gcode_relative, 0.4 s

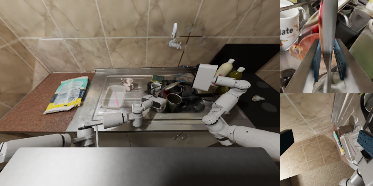R 586 -281 216, 51 84 -16, -31 0 -95, 94. L 552 -182 14, 66 -63 -41, -56 -78 28, 17. Base. Head 0 49. Camera 61 1 614, 66 0 -75, 0 -100 0

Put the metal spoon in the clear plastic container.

T2 G91 G1 X-0.9 Y-2.8 Z22.3 A-0.1 B0.1 C-0.1 S12.3
